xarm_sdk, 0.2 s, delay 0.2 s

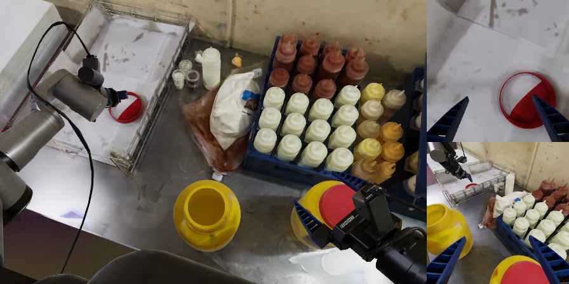R 357 -173 304, 53 71 -46, 80 -60 1, 101. L 523 461 79, 43 24 -87, 47 -88 -1, 101. Camera 133 -23 925, 39 13 -91, 31 -95 0
right.set_servo_cartesian([356.8, -173.1, 304.1, 179.4, -62.4, 54.0])
right.set_gripper_position(842)
left.set_servo_cartesian([522.8, 460.6, 78.7, -179.2, -29.8, 27.8])
left.set_gripper_position(842)

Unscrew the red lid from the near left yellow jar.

right.set_servo_cartesian([324.8, -281.2, 257.3, 180.1, -54.6, 40.6])
right.set_gripper_position(850)
left.set_servo_cartesian([522.9, 460.4, 78.8, -179.2, -29.8, 27.9])
left.set_gripper_position(846)
